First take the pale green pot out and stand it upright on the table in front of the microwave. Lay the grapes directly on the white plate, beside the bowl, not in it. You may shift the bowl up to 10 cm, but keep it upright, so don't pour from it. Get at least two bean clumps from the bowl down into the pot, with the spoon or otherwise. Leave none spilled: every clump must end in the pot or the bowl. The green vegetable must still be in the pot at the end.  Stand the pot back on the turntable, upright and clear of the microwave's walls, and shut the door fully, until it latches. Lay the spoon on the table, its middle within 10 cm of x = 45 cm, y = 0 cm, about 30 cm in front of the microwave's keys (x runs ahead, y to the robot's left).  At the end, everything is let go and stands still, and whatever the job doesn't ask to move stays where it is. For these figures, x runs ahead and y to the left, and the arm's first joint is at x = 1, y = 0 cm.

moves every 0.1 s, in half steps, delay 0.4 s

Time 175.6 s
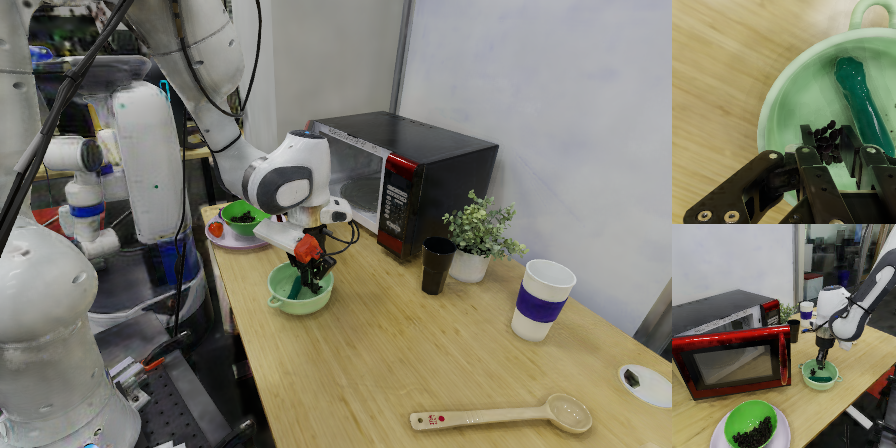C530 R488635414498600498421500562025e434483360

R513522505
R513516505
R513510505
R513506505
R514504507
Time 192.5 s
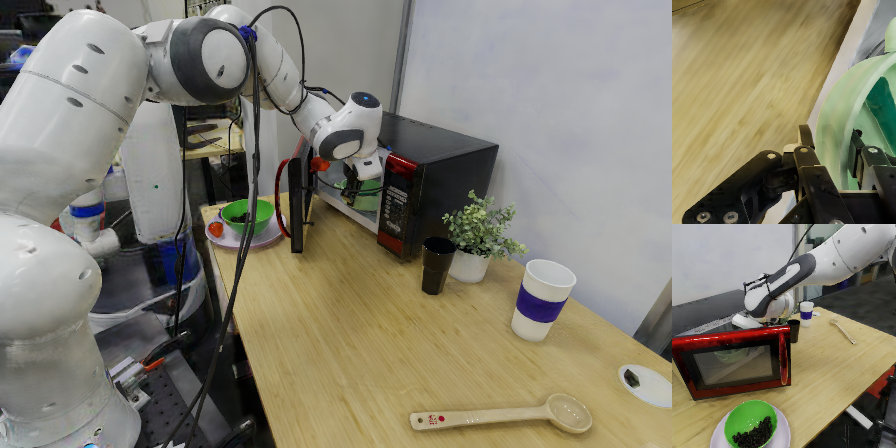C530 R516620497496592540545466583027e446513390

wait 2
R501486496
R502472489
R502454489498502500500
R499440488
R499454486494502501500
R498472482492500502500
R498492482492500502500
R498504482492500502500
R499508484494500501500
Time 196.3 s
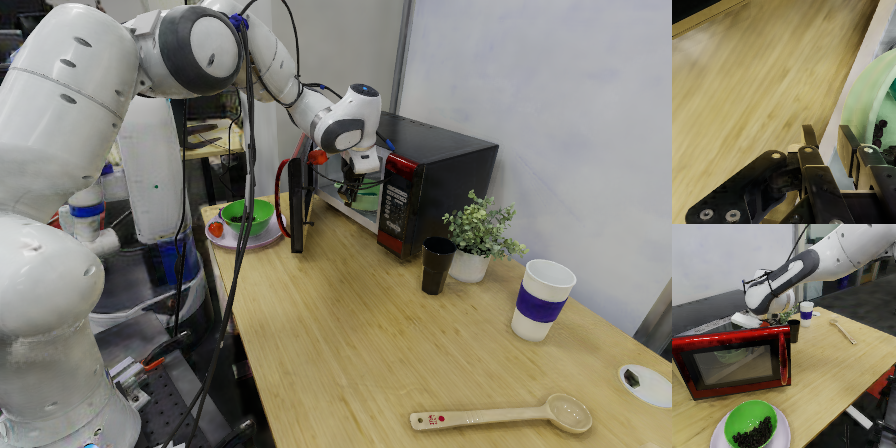C530 R514619491494595530551477583027e444511389

R514530530502500500524
R512524528502500500515
R512524530502500500520
R512524530502500500514
R512522526502500500512
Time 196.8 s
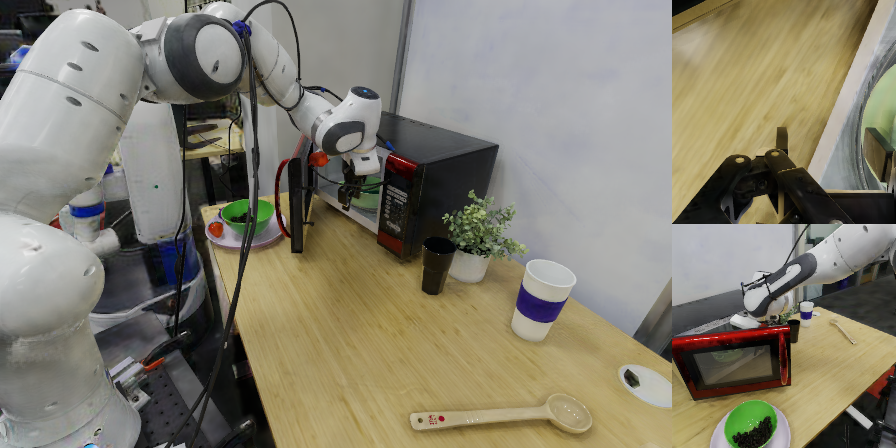C530 R514621493494595530551477583063e445513391

R511518524
R511516522
R510512520
R508512519
R508512519
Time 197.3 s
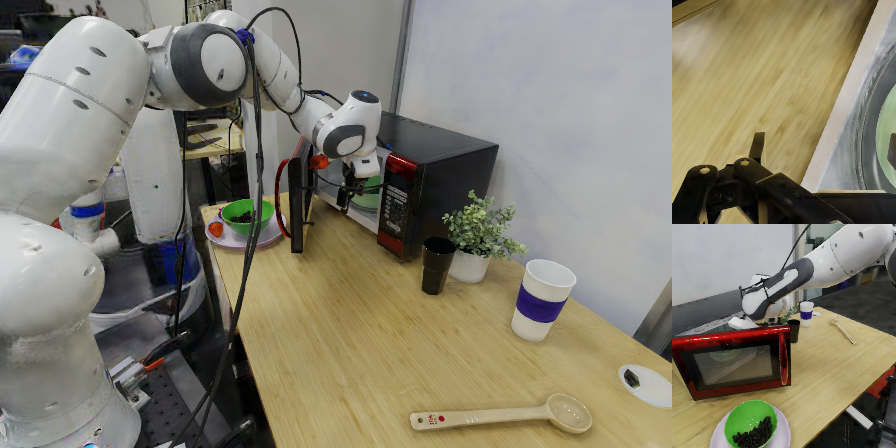C530 R515623494495595530551477583088e445516392

R508512517
R507510513
R506506507
R503500504
R500496500
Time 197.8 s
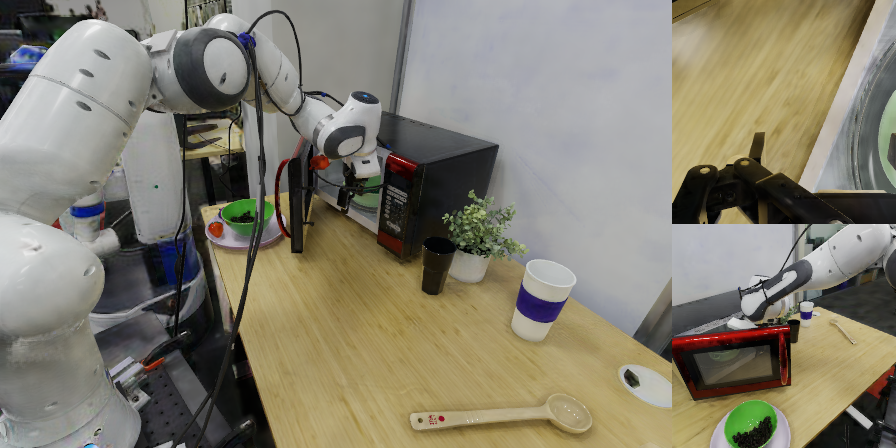C530 R515624496495595530551477583088e446517393

R498494500
R496494499
R494496499
R494496499
R494496499
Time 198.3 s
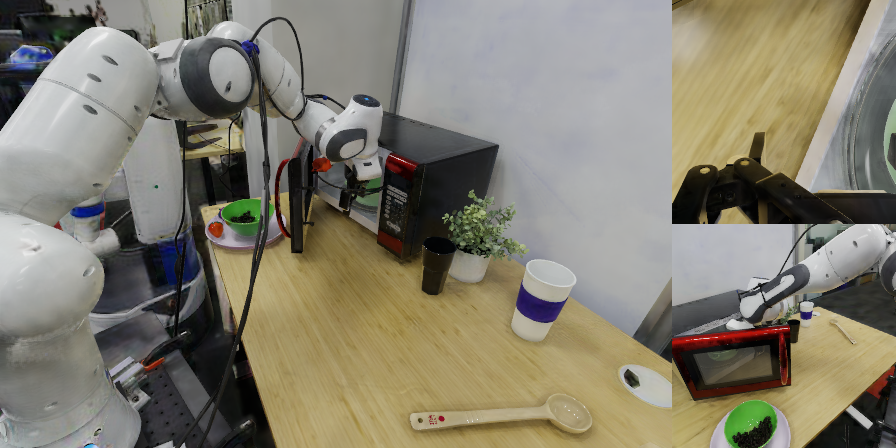C530 R517626497495595530551476583088e447520394

R495496497
R497496496
R497496496
R497496496
R495498497
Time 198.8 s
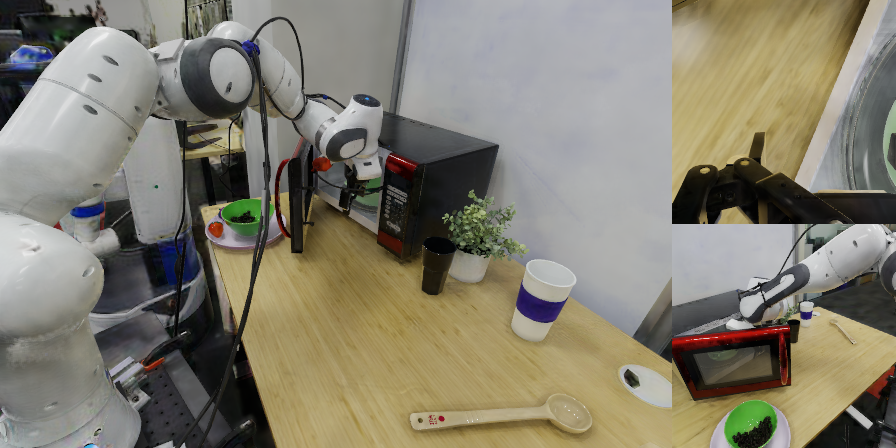C530 R516626497495595530551476583088e447520393

R495500497
R495500497
R497502496
R497502496
hold
hold
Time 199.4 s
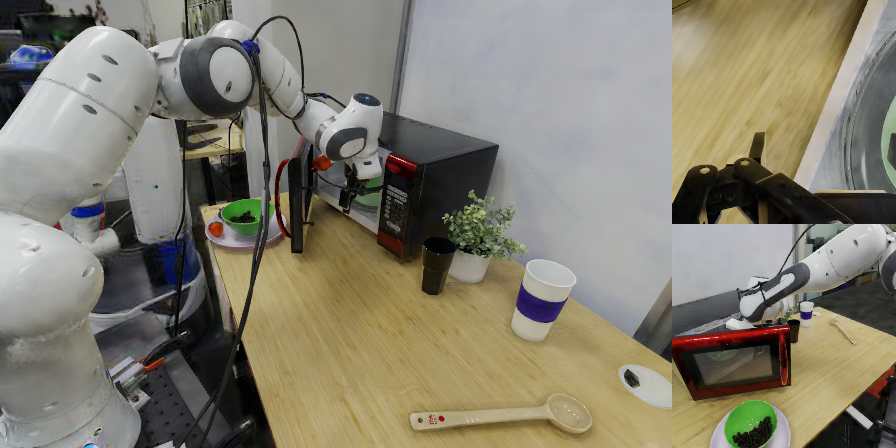C530 R516625497495595531551476583088e447520393

hold
hold
hold
R492484481497490496460
R482470461492480493460
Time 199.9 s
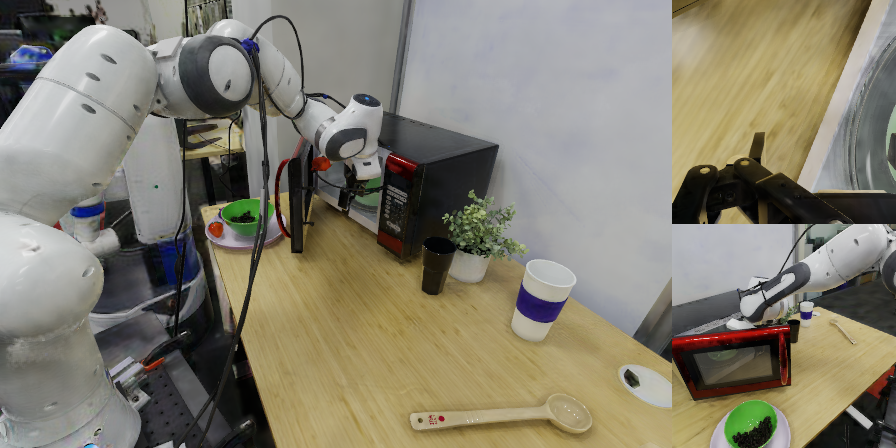C530 R516625497494595530551477583088e447519393

R474448444491466494460
R470432435487456497460
R470412427486450503460
R471400422487448507460
R470384427486456503460
R465372432487464497463
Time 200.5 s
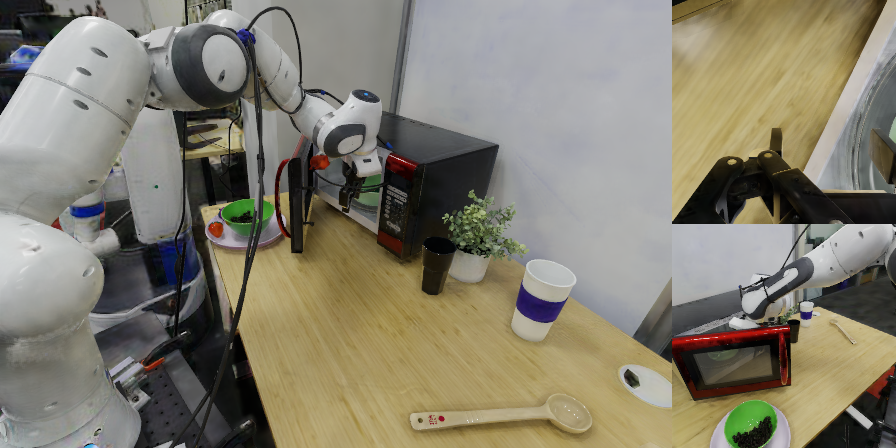C530 R513622494493595529543477587061e446515391

R454366448485476487472
R446364458485486479482
R440364468484496473491
R439366470483504469500
R437370472483508467500
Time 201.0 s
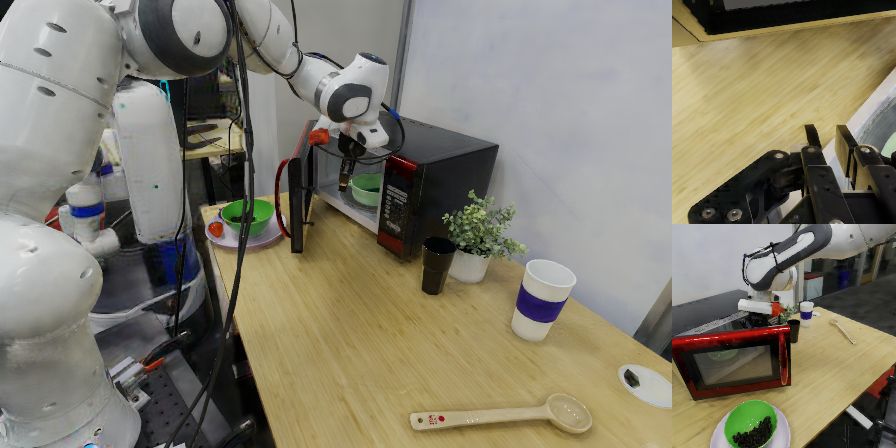C530 R507601484483596520520483597014e442502382

R438372476485510468500
R429382482488508472500
R422392490490504473500
R421430492491498475500
R421464494488494474500
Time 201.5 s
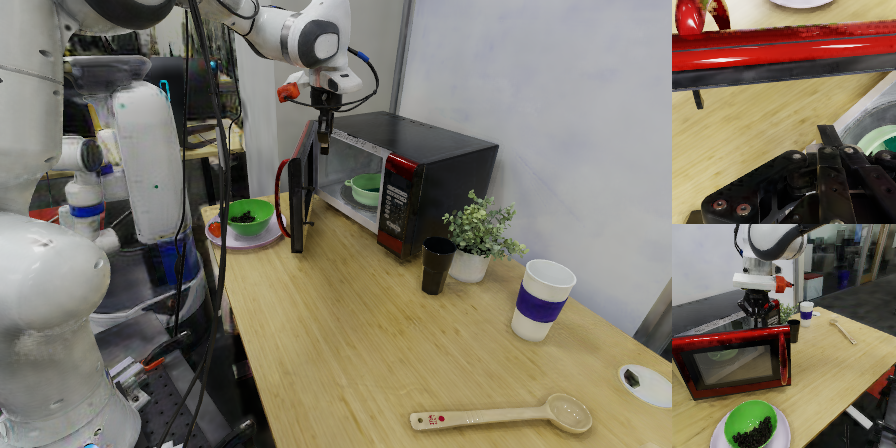C530 R493575481496599513512487598000e431489372

R423492496486492474500
R436528497486490474500
R449552499486490474500
R459566498489488476500
R482578504494492479500
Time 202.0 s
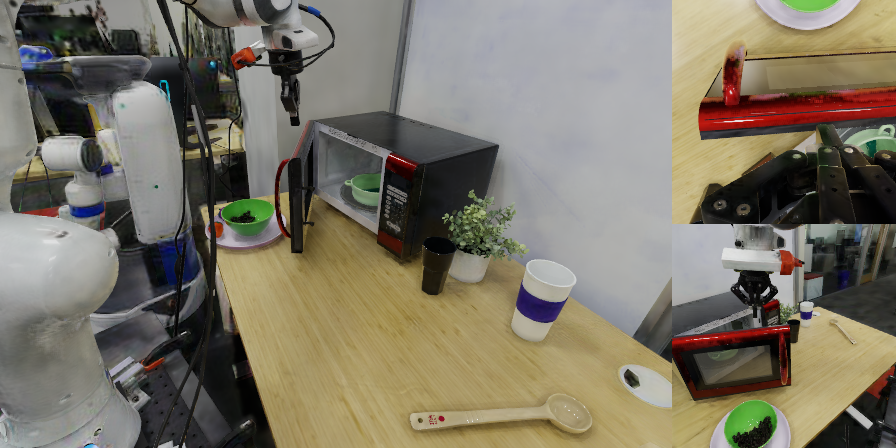C530 R475559481508599509507491599000e423483364

R497586507496494480500
R510592510498496482500
R519568514501498485500
R534566517501500487500
R549562518504502489500
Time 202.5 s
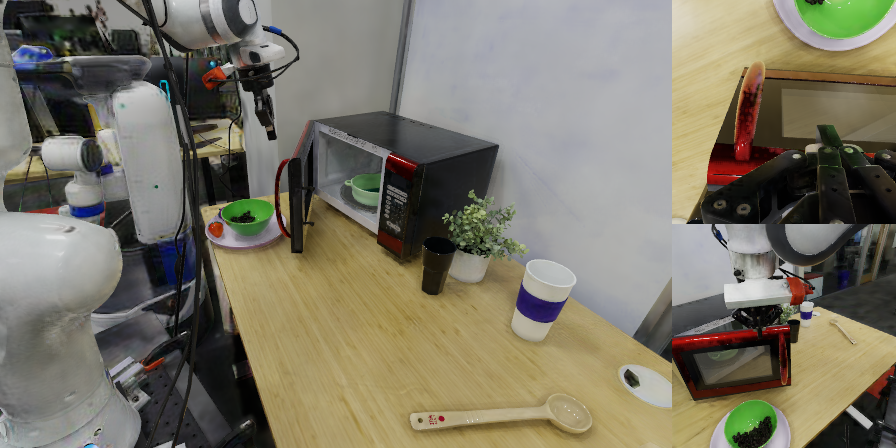C530 R461569479517598501497500600000e419482364

R576542519504500489500
R597522516504498491500
R616506516504492491500
R625496519504486491500
R617494520503484493500
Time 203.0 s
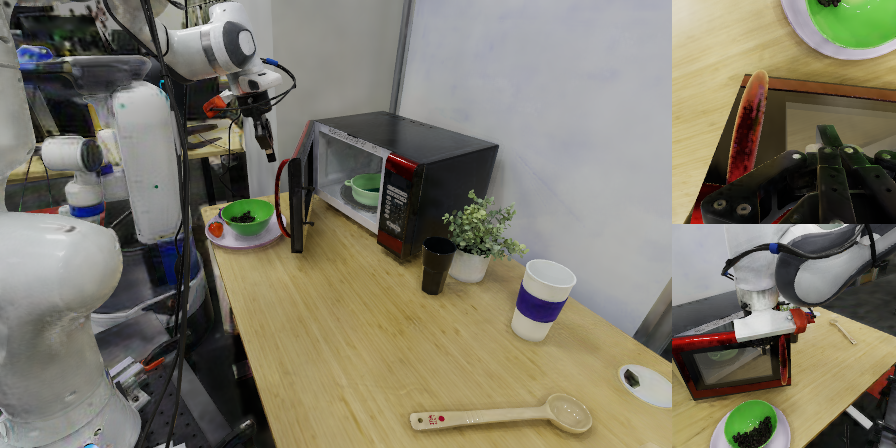C530 R462583478520598500494502600000e419483366

R616496529503482493500
R618498536503480493500
R615502541503480495500
R619504549503478495500
R619506553501478496500
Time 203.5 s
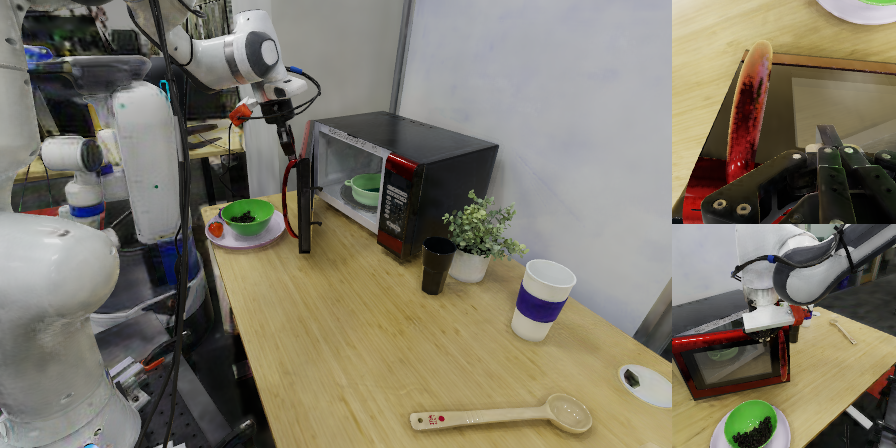C530 R477585476522598502489501599000e423484367

R612506554501480496500
R604506558501482496500
R592506558503484495500
R570506551503488495500
R561506548501490496500
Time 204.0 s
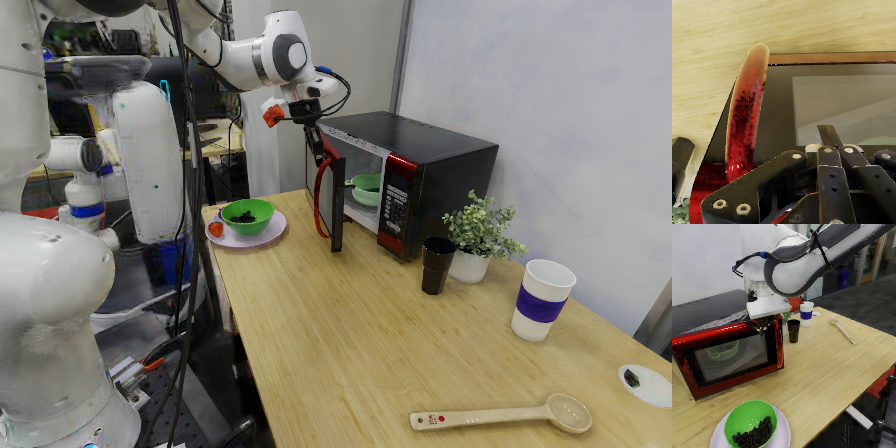C530 R494584477522598505476501597000e427487371

R555504546501490496500
R553502546502490498500
R549504541502490498500
R542504534500494498500
R539504531
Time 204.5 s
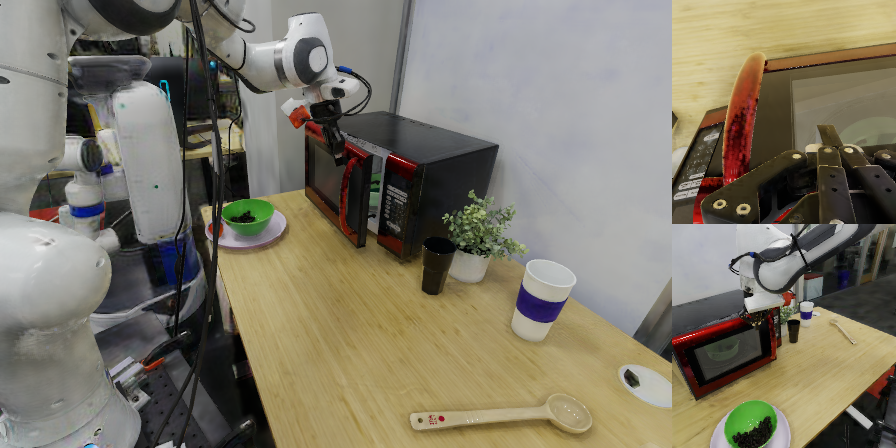C530 R505585482522597507469500595000e432492376

R542502532501496496500
R548504535501494496500
R553504538503494495500
R553504538503494495500
R551504538503496493500
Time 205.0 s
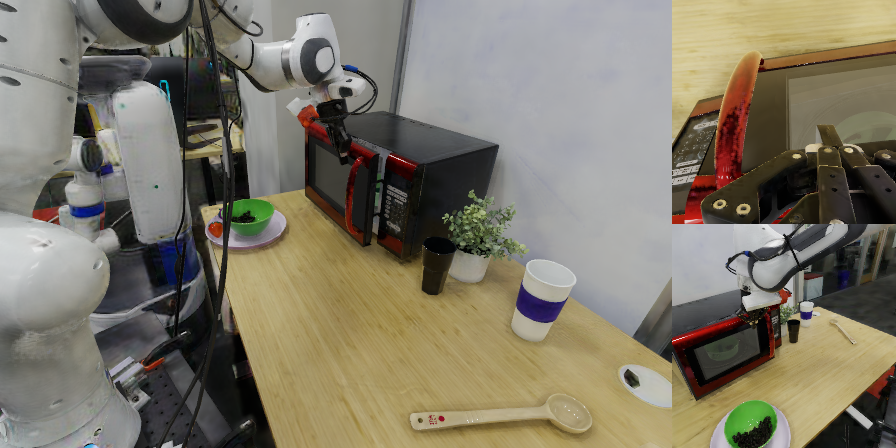C530 R508585484521598507465500594000e434494378

R551504536505498493500
R549504537505498493500
R546504535505498493500
R546504535505498493500
R546504535505498493500
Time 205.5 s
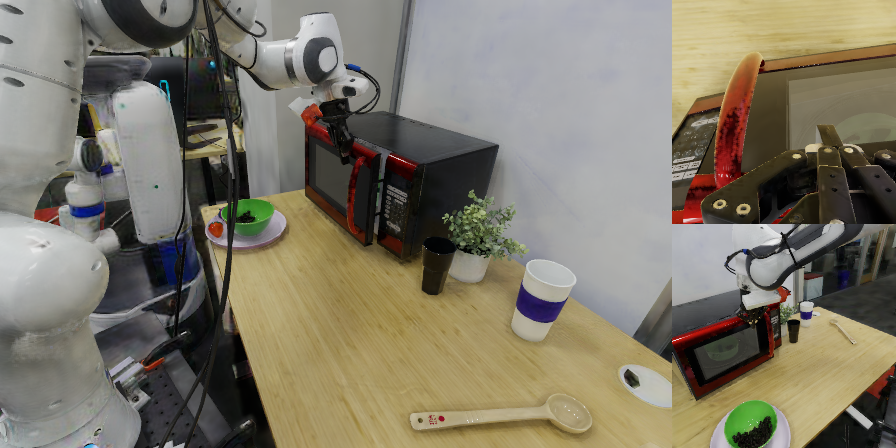C530 R509585484519598507463501593000e435495379

R544504534505498493500
R544504534505498493500
R544504534505498493500
R544504534505498493500
R544504534505500493500
R544504534505500493500
R544504534505500493500
R544504534505500493500
R544504534505500493500
R500500500500500500500
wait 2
R509498502
R513496503
R515496505
R515496505
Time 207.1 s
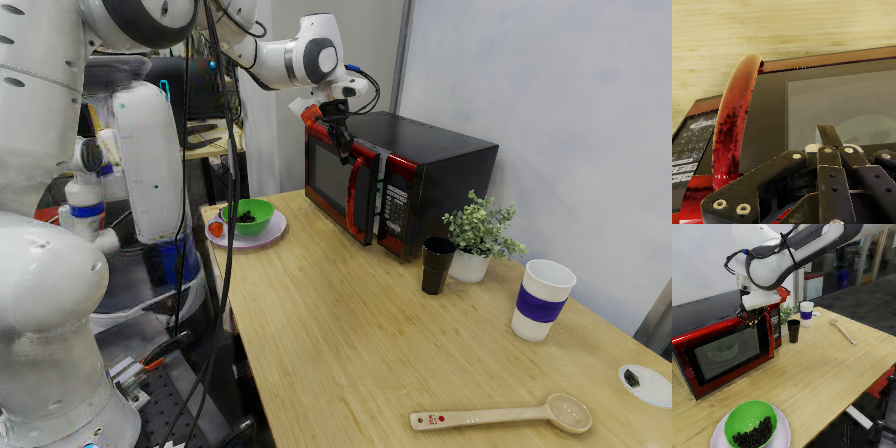C530 R508586484519598507463501593000e435495379

R536496517503500495500
R551496528505500493500
R563496538504500491500
R573496544504500491500
R575496547506500489500
R575496547506498489500
R564496544504498491500
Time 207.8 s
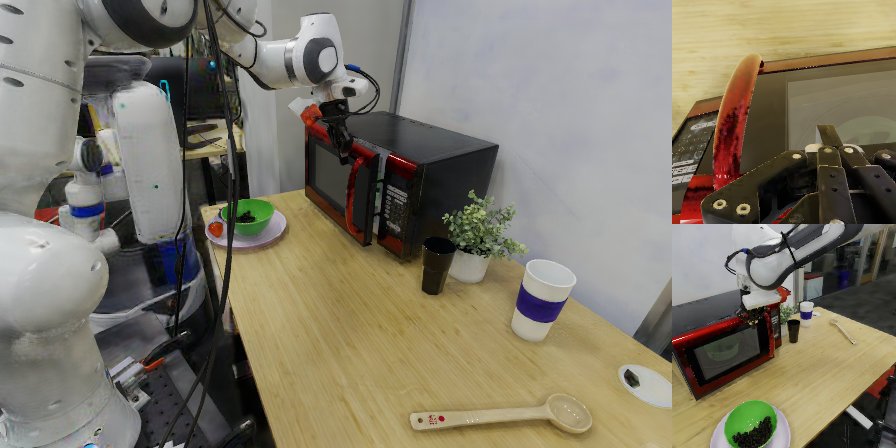C530 R509585484518598507463500593000e435496379

R542502532501496494500
R527504529501496494500
R521504524503496493500
R517506521503498493500
R512506518503498493500
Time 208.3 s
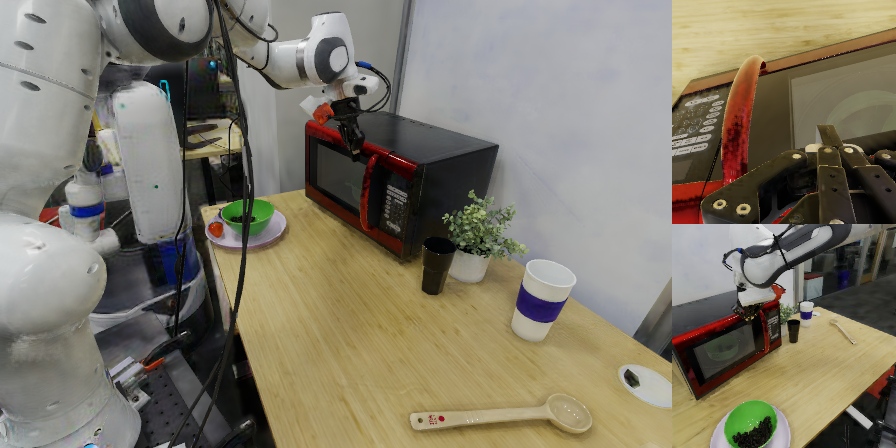C530 R516584488521597508464500593000e438499382

R507506515503498493500
R505506513503498493500
R505506513503498493500
R505506513503498493500
R505506513503498493500
R505506513503498493500
R505506513503498493500
R505506513503498493500
R505506513503498493500
R505506513503498493500
R505506513503498493500
R505506513503498493500
R505504513503498493500
R506504511503498493500
R508502509503498493500
R510500508501498494500
R509498506
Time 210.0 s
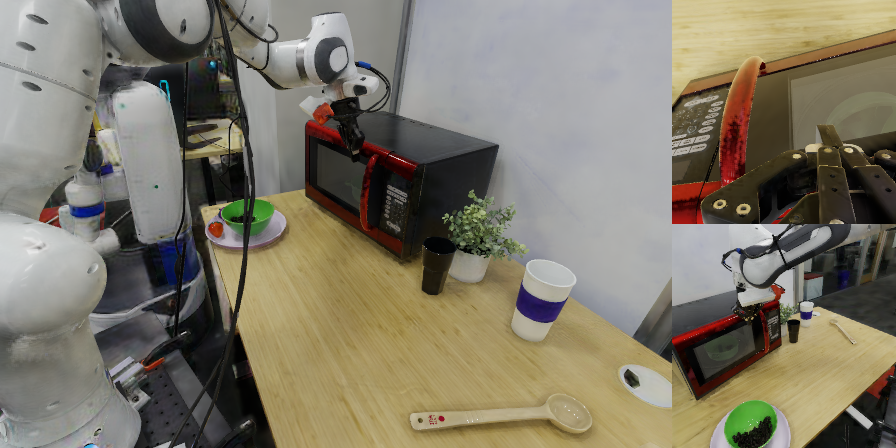C530 R516585488521597508464500593000e438500382

R511498504
R511498504
R511498506
R511498506
R511498506
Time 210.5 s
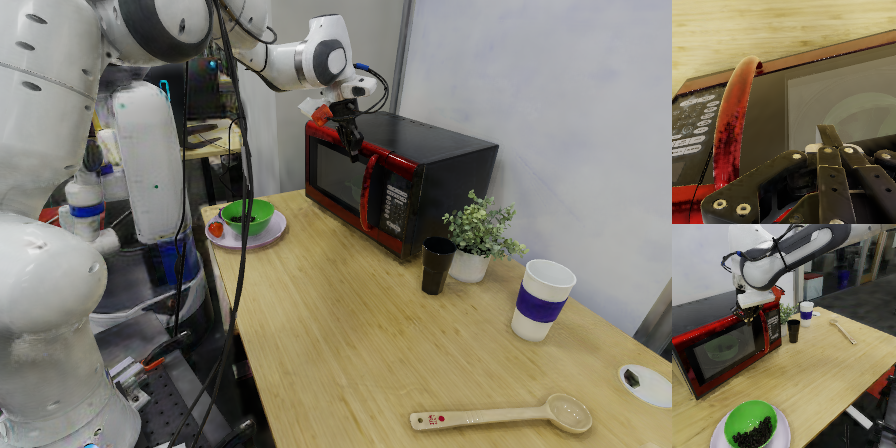C530 R516585489522597509463500593000e438499382

R511498506
R492500481502502498500
R474502456500504500500
R457504433500508502500
R461512404495508505500
R468516386493508508500
R480518375494508509500
R482514395493506508500
R491516398494502509500
R495520401494500509500
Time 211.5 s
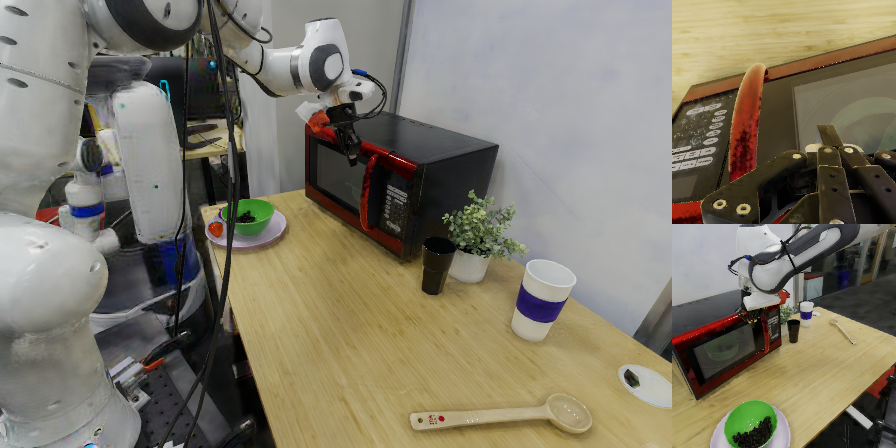C530 R514587483522597510464498593000e436495379

R504524395496498509500
R502520412496496509500
R502520412496496509500
R502520412496498511500
R505522405499498513500
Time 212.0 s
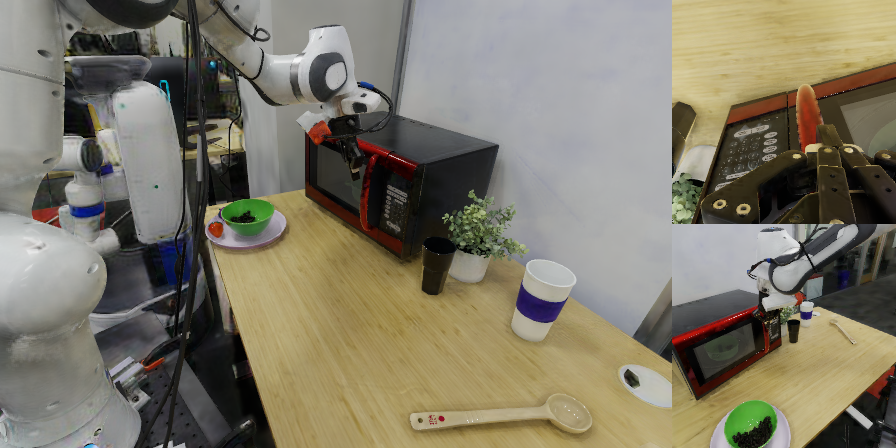C530 R516591468520598508468499595000e435489371

R500516422499498513500
R502518420499500513540
R503518420499502513540
R506522413499502513540
R501518428501502512538
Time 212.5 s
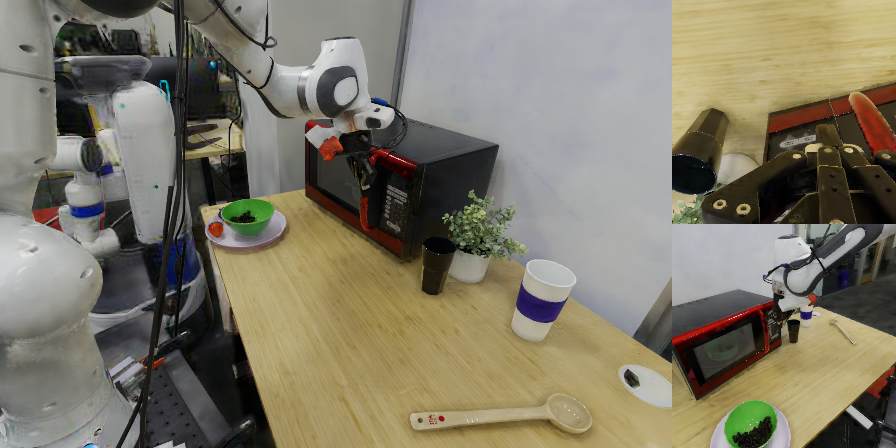C530 R522596453518598506467500594000e436487366

R505518425501504512529
R506518423501506512520
R511522416501506514511
R504516432501506512500
R508518431501508512500
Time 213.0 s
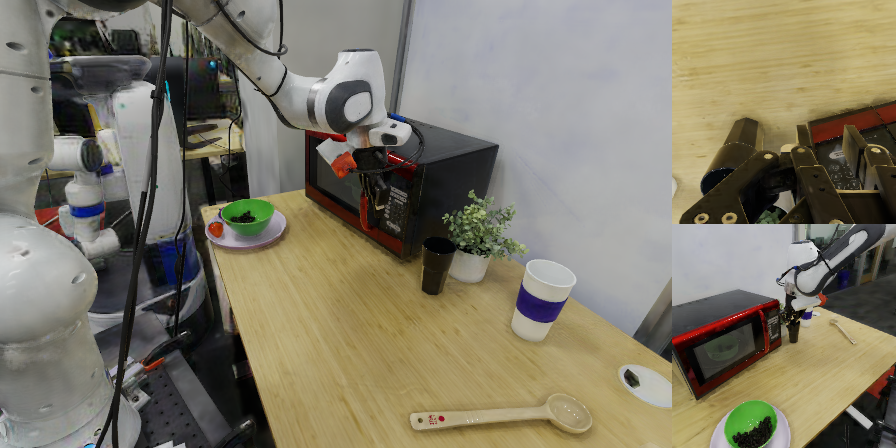C530 R527600441516599505469500595030e437486363

R510520430501510512500
R515524423501512514500
R510520439502508512500
R513522436502508512500
R517526435502510512500
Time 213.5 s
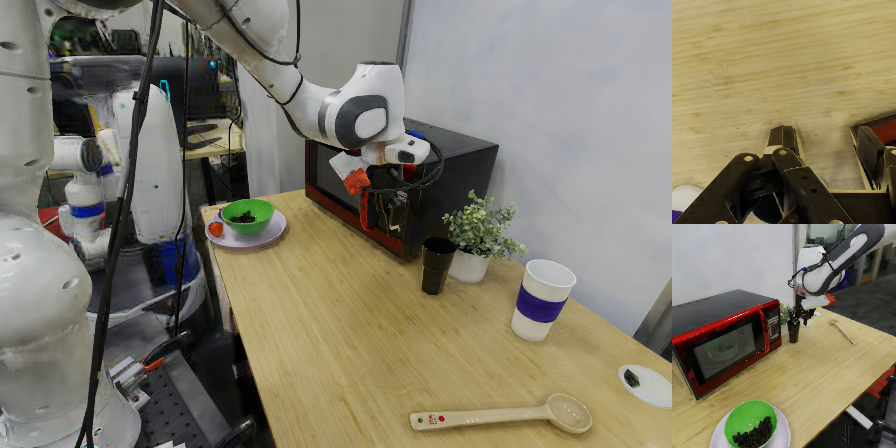C530 R533604426513599504475500597050e440485360

R522530428501512512500
R517526443501508512500
R518528441500508510500
R520530441502508510500
R524532431502508510500
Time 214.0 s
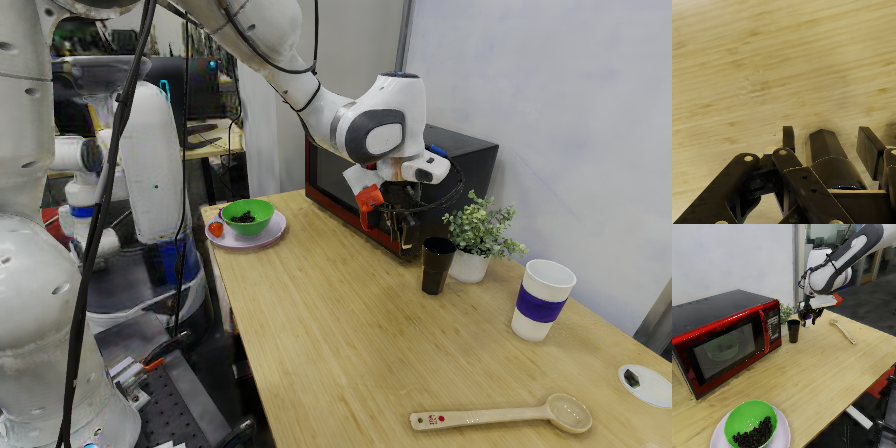C530 R538607414510599503481499598050e442485358

R517528445502506510500
R520530441502506510500
R522530440502506510500
R527532433502506510500
R522526448502504508500
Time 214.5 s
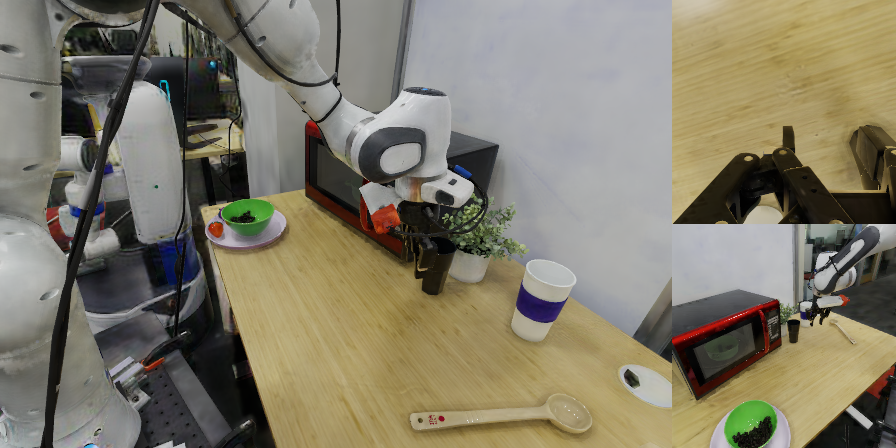C530 R545612400508600502489499599050e446487357

R526526448502504508500
R530526447502504508500
R534530438502506508500
R529526451502504508500
R530528449501504506500
